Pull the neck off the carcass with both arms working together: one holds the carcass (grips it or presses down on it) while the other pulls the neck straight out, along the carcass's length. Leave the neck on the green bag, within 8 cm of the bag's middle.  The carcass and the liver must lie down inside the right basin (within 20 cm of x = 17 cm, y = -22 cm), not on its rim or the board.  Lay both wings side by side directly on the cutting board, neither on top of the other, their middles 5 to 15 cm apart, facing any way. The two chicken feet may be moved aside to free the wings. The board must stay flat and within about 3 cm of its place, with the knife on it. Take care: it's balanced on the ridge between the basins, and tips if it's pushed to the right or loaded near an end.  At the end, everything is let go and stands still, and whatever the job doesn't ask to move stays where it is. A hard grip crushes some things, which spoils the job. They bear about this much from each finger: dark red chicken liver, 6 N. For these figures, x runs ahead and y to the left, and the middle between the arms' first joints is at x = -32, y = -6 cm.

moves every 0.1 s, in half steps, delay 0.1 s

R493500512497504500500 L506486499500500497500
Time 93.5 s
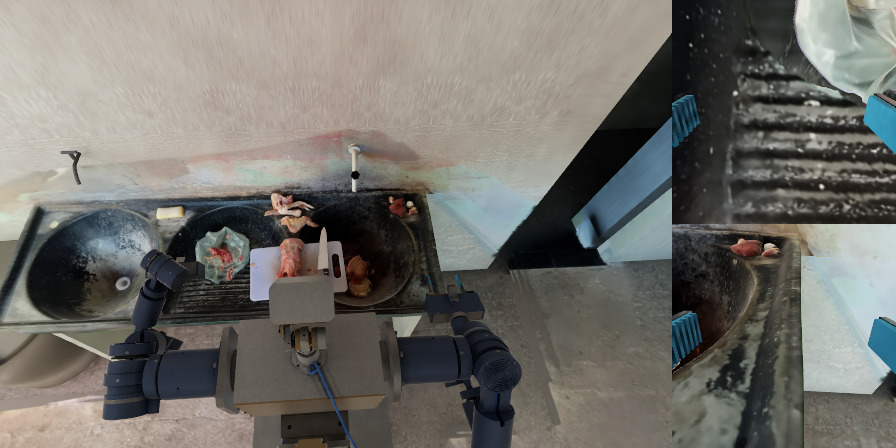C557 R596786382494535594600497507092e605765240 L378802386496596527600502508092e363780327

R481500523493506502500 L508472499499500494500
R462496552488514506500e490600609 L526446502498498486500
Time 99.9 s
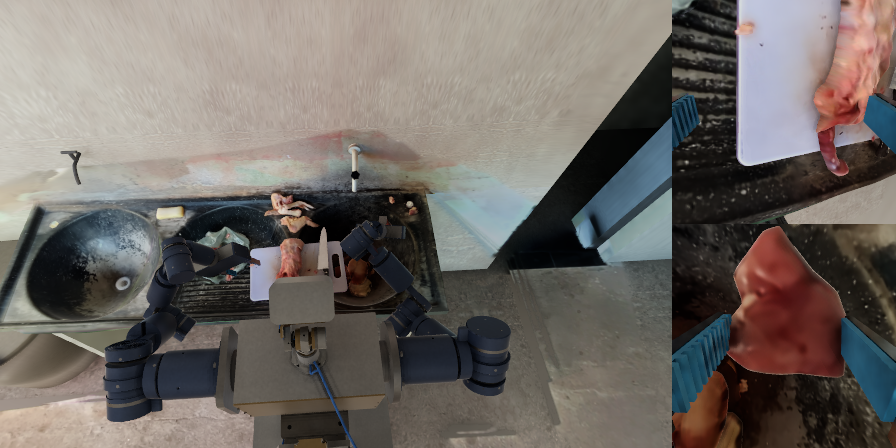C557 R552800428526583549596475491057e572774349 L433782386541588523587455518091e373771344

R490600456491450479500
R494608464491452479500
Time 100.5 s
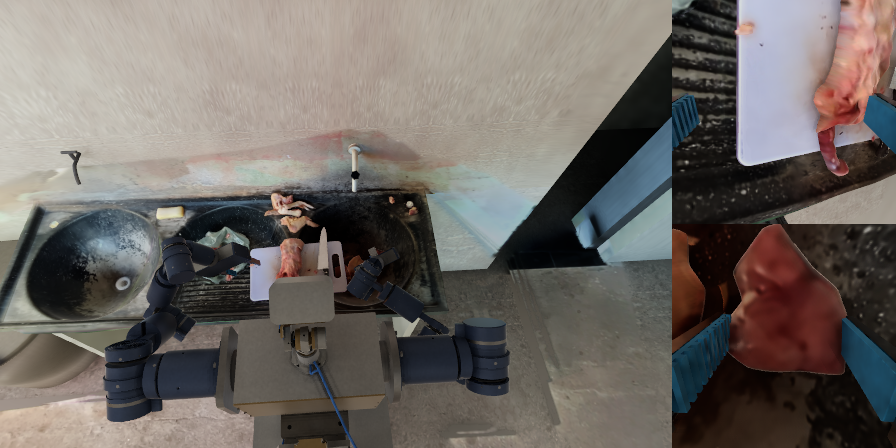C557 R550830419520583553586460531057e585786335 L433782386541588523587455518091e373771344

R499544502
R497530500
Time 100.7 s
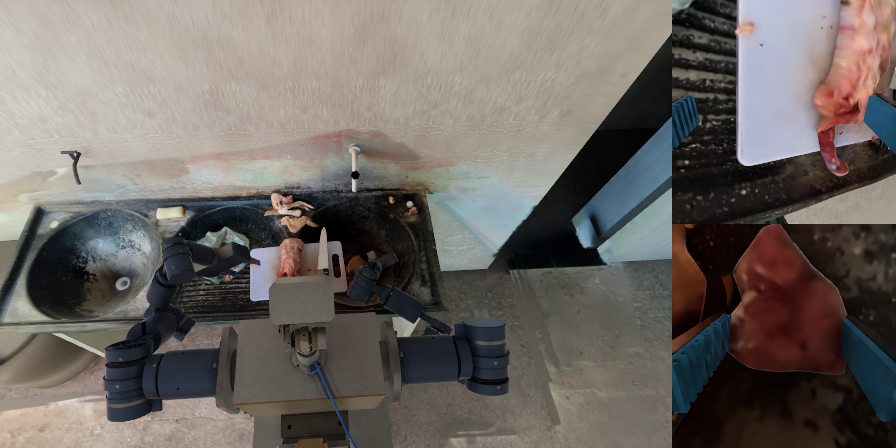C557 R550836420520583553586460531057e586786335 L433782386541588523587455518091e373771344

R500522500
R500512500
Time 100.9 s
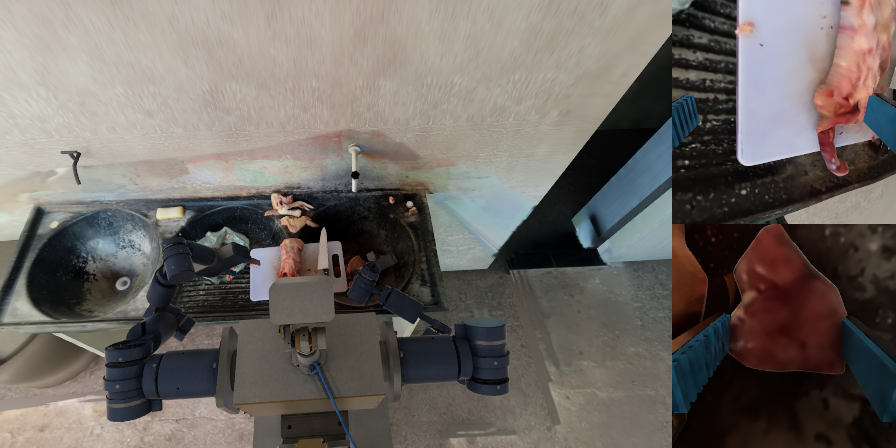C557 R549839420520583553586460531057e586786335 L433782386541588523587455518091e373771344

hold
hold
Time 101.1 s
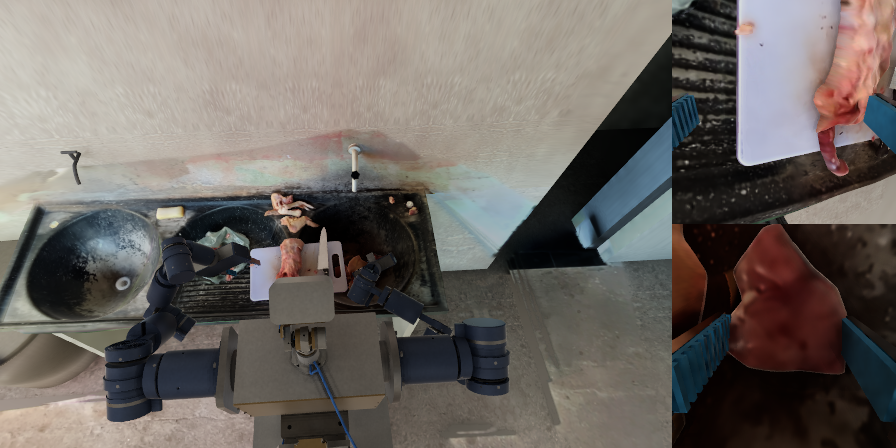C557 R550839420520583553586460531057e587786335 L433782386541588523587455518091e373771344

hold
R500500500500500500511
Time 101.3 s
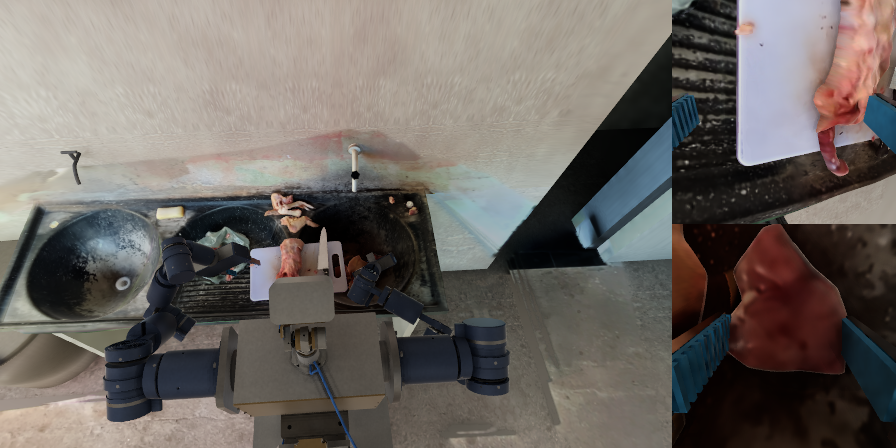C557 R550839420520583553586460531057e587786335 L433782386541588523587455518091e373771344

R500500500500500500511
hold
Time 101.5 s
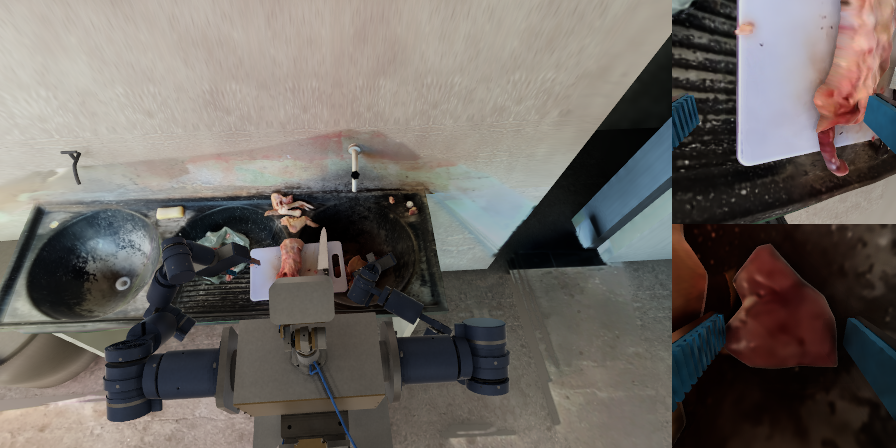C557 R550839420520583553586460531068e587786335 L433782386541588523587455518091e373771344

hold
hold
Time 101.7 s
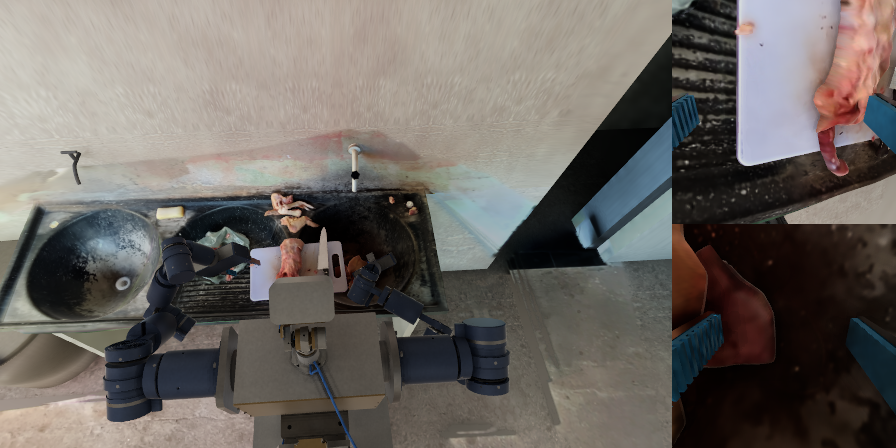C557 R550839420520583553586460531068e587786335 L433782386541588523587455518091e373771344

hold
R501488498
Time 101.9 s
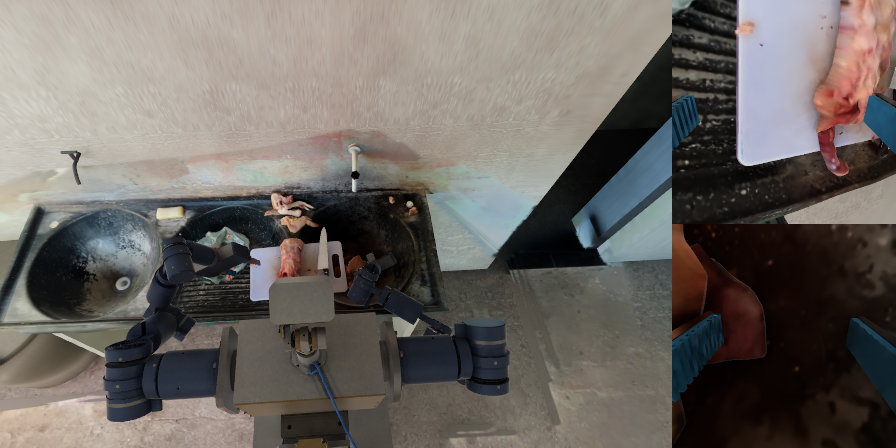C557 R550839420520583553586460531068e587786335 L433782386541588523587455518091e373771344

R502476494
R502450487
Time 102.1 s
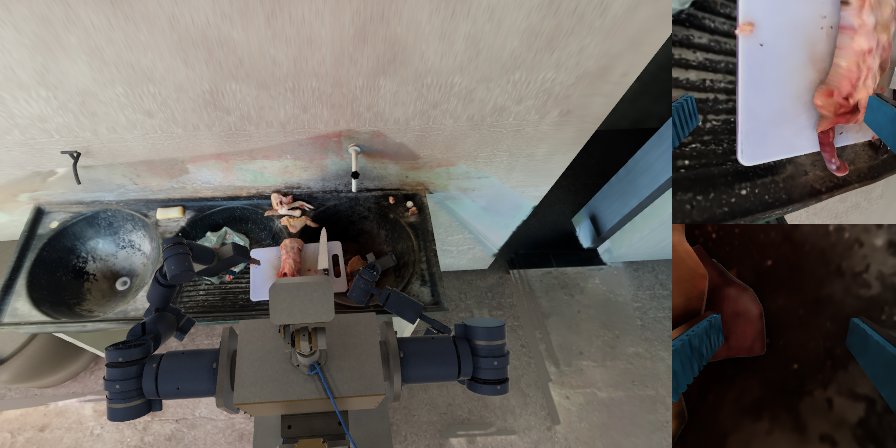C557 R550837419520583553586460531068e587786335 L433782386541588523587455518091e373771344

R504426481
R501400481499502504500
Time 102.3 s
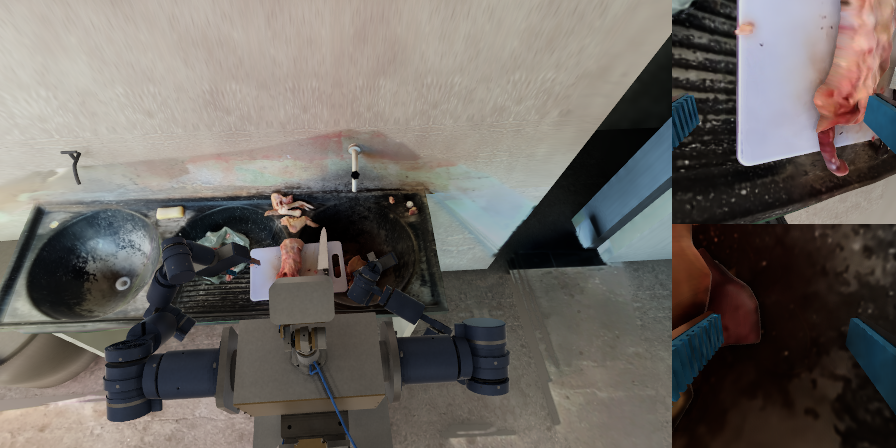C557 R550832417520583552586459531068e587786335 L433782386541588523587455518091e373771344

R496382485499502509500e497476542
R491374489499502512505e490466557
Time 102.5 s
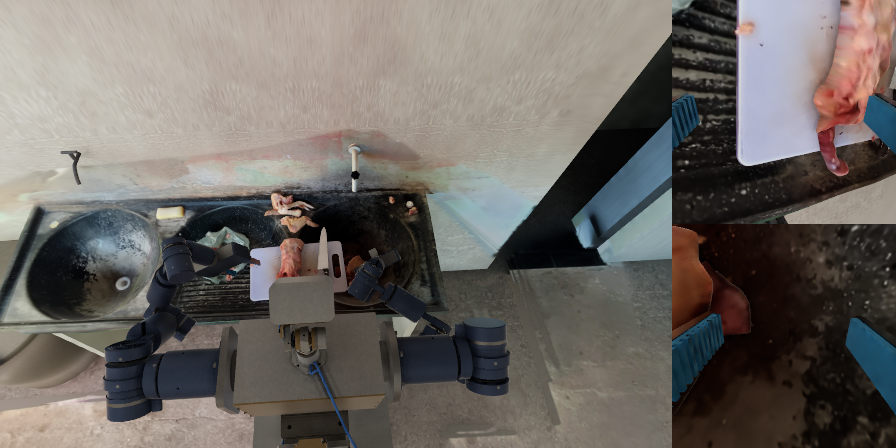C557 R550817415518584552588463531068e586783340 L433782386541588523587455518091e373771344

R488372493498502513505
R471376492499502514500
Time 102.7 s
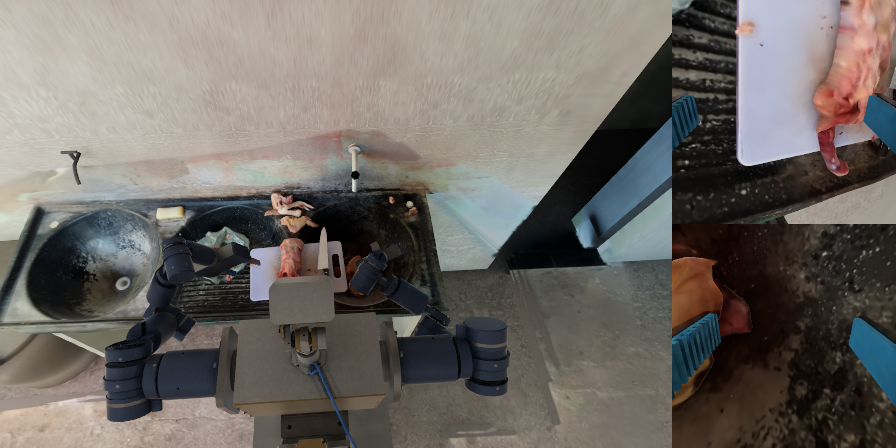C557 R549803414514585551590467530072e583779345 L433782386541588523587455518091e373771344

R461378489499502514500
R430404484498502516506e440444545
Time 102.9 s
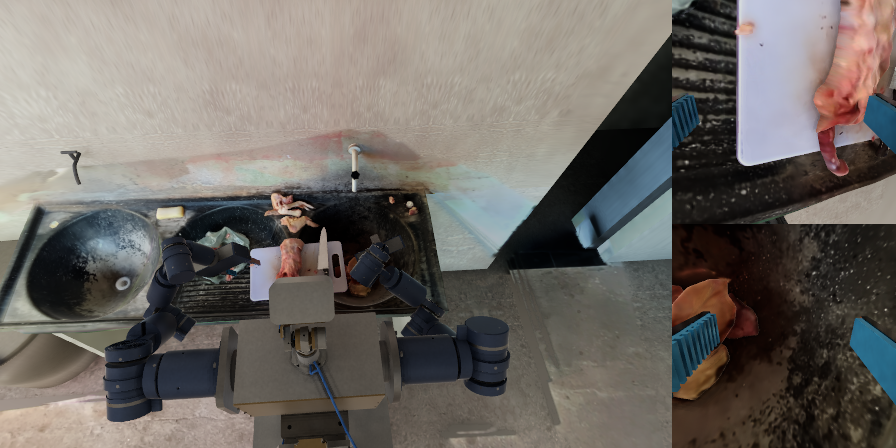C557 R545790413510586550592472529072e577774351 L433782386541588523587455518091e373771344

R405428478499502519506e433448531
R387462472498500516505
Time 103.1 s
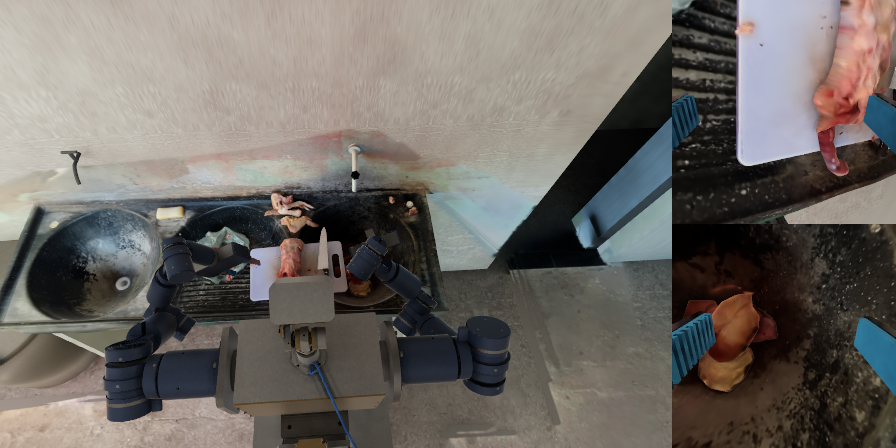C557 R535782410504587550594479528078e570769354 L433782386541588523587455518091e373771344

R375488468498500516500
R372502466497502515500
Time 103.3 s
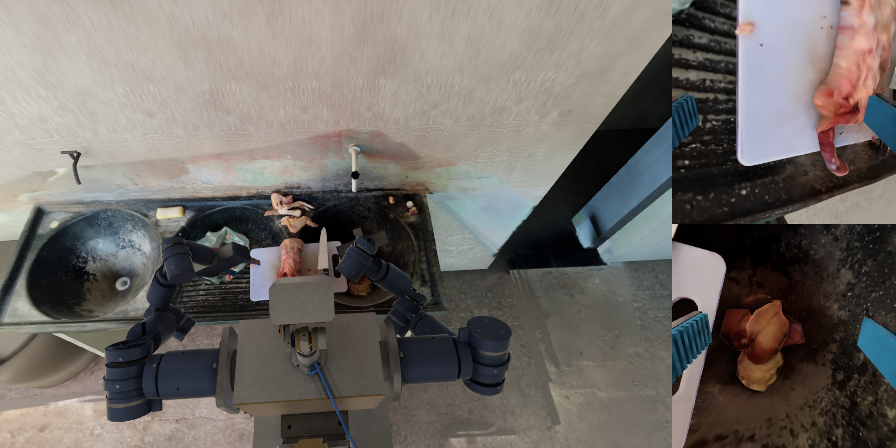C557 R521780407499587549595485528081e562766352 L433782386541588523587455518091e373771344

R373508467498502513500
R372508466498500513505e451472486
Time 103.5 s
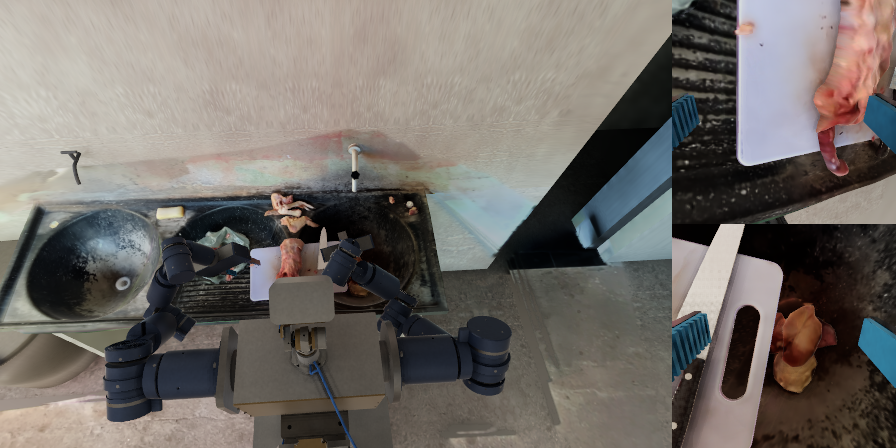C557 R508781404496587548596490526081e555764350 L433782386541588523587455518091e373771344

R375510468498500513505e458468494
R376510469499500514500
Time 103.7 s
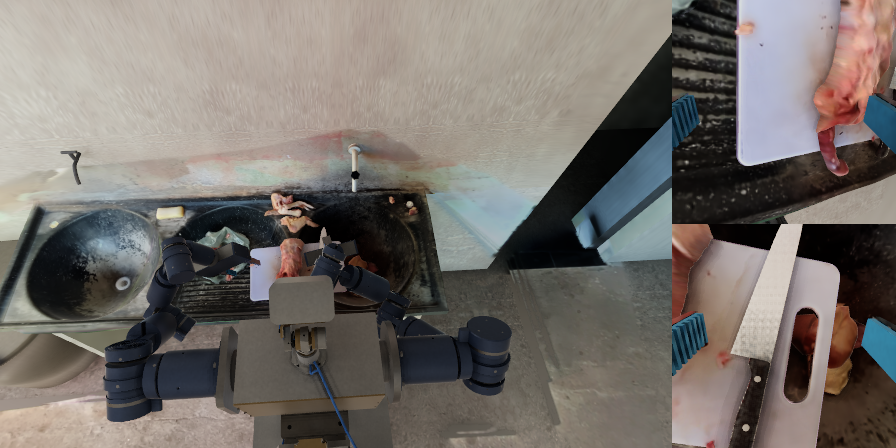C557 R494783400491588547597496526086e549761348 L433782386541588523587455518091e373771344

R378508468498502513500
R394508472497502510505e484434535
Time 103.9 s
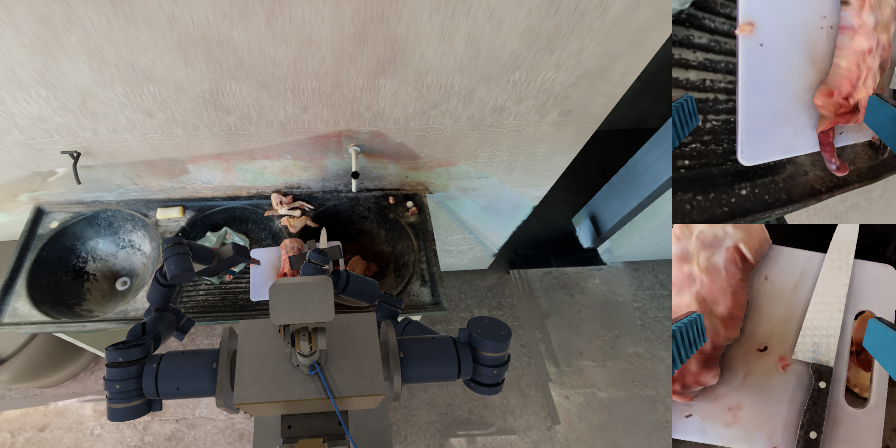C557 R480784396487587547597502524086e545756349 L433782386541588523587455518091e373771344

R412506478499500509505
R443502486
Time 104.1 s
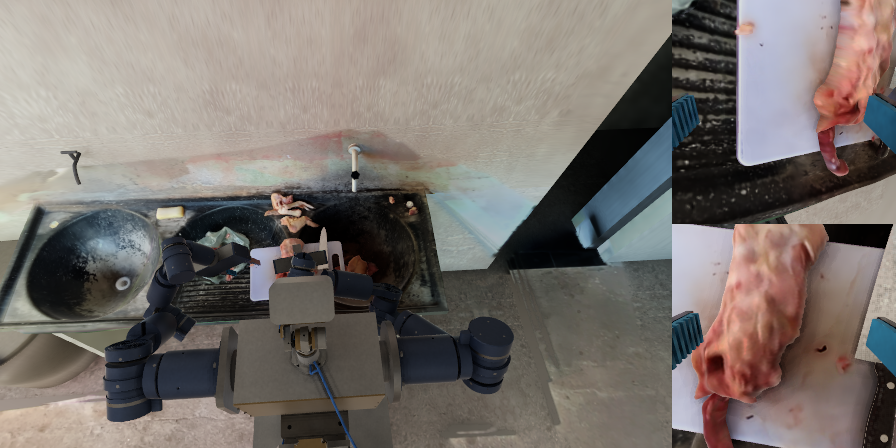C557 R470785394484587546597505524091e544749352 L433782386541588523587455518091e373771344

R466498492502498504500
R485500497e498490503
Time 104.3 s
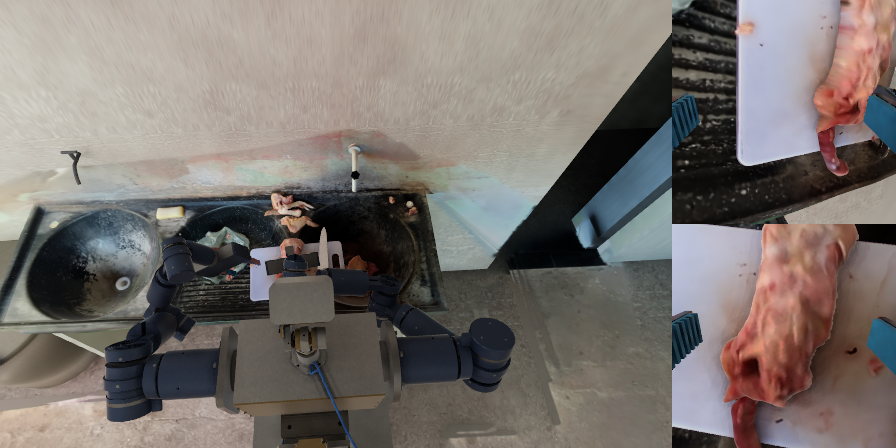C557 R466785393483587547597506524091e543745354 L433782386541588523587455518091e373771344

R496500499
hold
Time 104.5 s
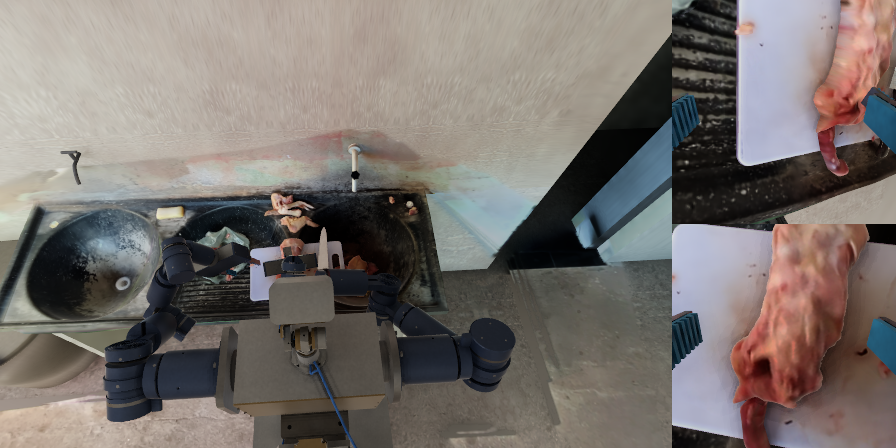C557 R466785393482587547597507525091e543744354 L433782386541588523587455518091e373771344

hold
hold
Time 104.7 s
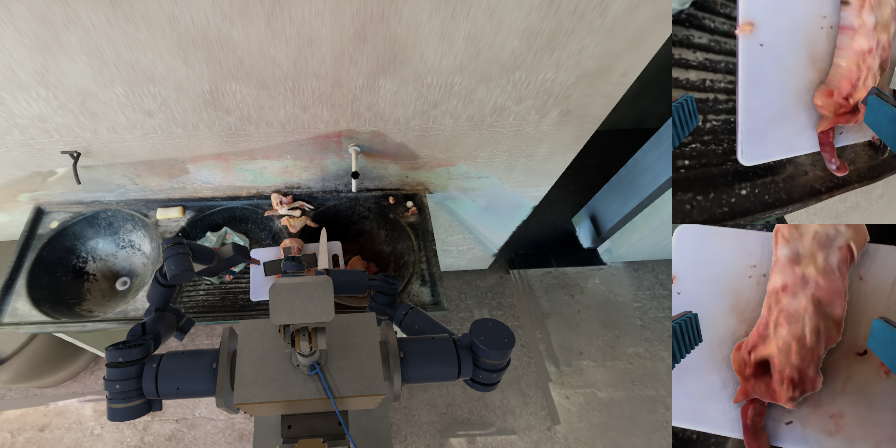C557 R466785393482587547597507524091e543744354 L433782386541588523587455518091e373771344

hold
R502512504500502500500
R506524509
R508540516498504499500
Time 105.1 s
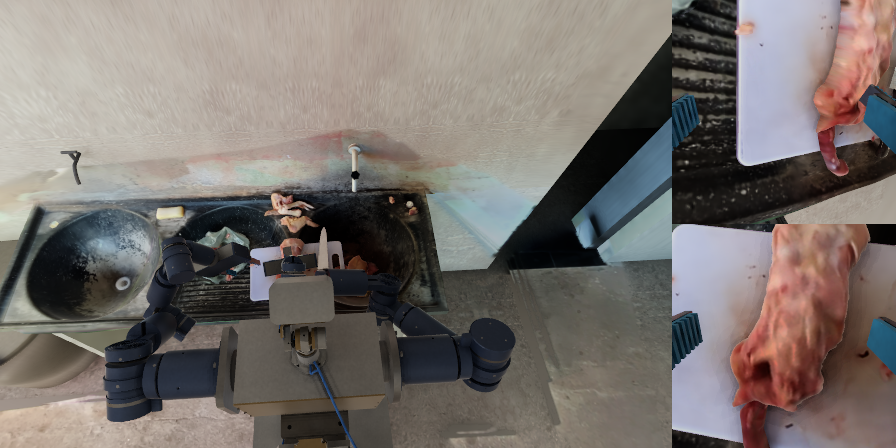C557 R466787394483586547597507524091e543745354 L433782386541588523587455518091e373771344

R509550521497506500500
R504540518
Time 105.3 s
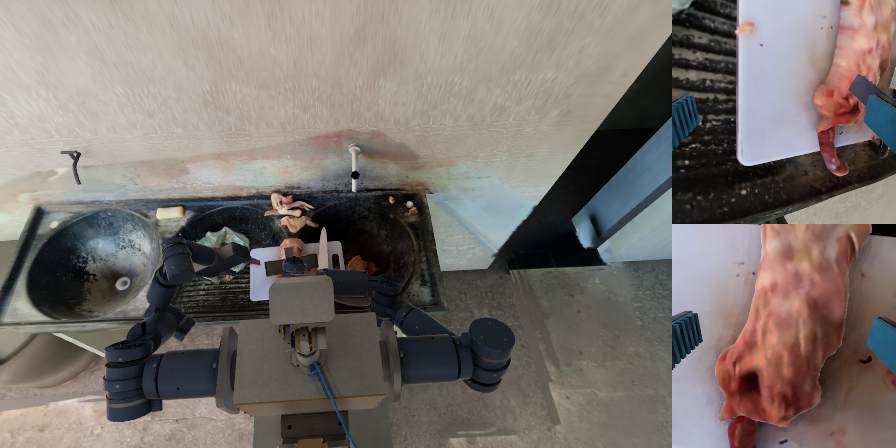C557 R467792396483587547597507522091e544747354 L433782386541588523587455518091e373771344

R499530514
R496524512
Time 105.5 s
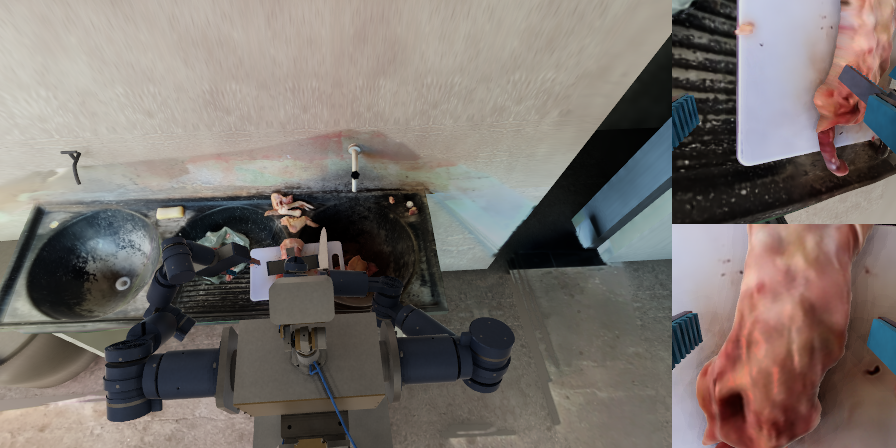C557 R467795398484587547598507521091e545748353 L433782386541588523587455518091e373771344

R496522512
R498512506501500498460
